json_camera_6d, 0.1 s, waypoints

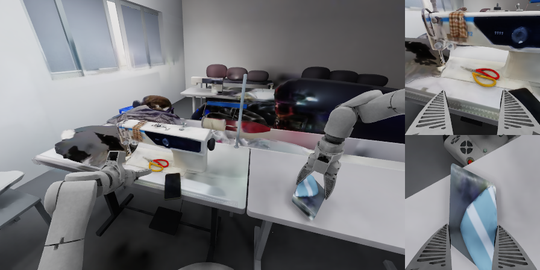R 467 230 698, 0 88 47, -71 -33 62, 100. L -305 165 757, 3 8 100, 100 2 -3, 119. Base. Camera 581, 0 -89 -46
{"right": {"position": [0.467, 0.230, 0.698], "rotation": [-0.706, 0.336, -0.624, -0.709, -0.335, 0.621], "gripper": 0.100}, "left": {"position": [-0.305, 0.165, 0.757], "rotation": [0.025, -0.997, 0.080, 0.999, 0.023, -0.032], "gripper": 0.119}, "base": [0.000, 0.000, 0.000]}

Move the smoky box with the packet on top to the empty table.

{"right": {"position": [0.481, 0.238, 0.697], "rotation": [-0.692, 0.343, -0.635, -0.722, -0.328, 0.610], "gripper": 0.092}, "left": {"position": [-0.305, 0.165, 0.758], "rotation": [0.024, -0.997, 0.076, 0.999, 0.022, -0.033], "gripper": 0.119}, "base": [0.000, 0.000, -0.001]}
